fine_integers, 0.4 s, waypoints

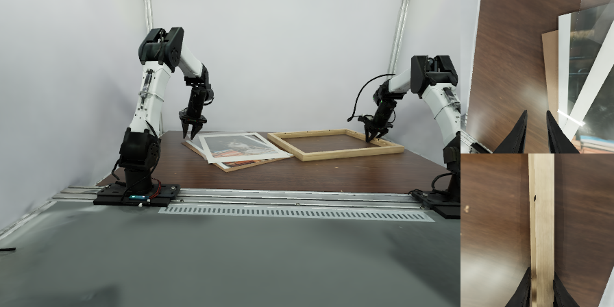R 559 -446 15, 33 7 -94, 28 -96 2, 26. L 393 359 60, 5 28 -96, 44 -87 -24, 29. Camera -560 130 303, 95 6 -31, 6 -100 0
55912,-44569,1456,-30376,-4428,-5304,2621,39294,35879,6036,-27969,-6357,-1563,2909

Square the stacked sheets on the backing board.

55877,-44664,1458,-30398,-4345,-5311,1224,39009,36042,5360,-27785,-6269,-1343,3014
